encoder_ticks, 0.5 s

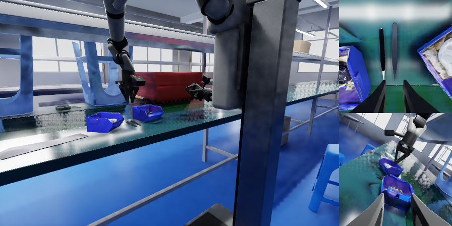R joints 10 45 -22 -93 34 -63 -78, 305 -68 137, -10 98 15, 87 1 50, 32. L joints -58 72 -75 -104 -63 -51 -35, 319 287 111, -1 0 -100, -1 100 0, 20. Camera -455 676 237, 76 -61 -21, -62 -78 0
2160,2555,1796,985,2431,1334,1158,32,1383,2866,1192,862,1329,1469,1645,20

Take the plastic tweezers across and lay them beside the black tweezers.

done
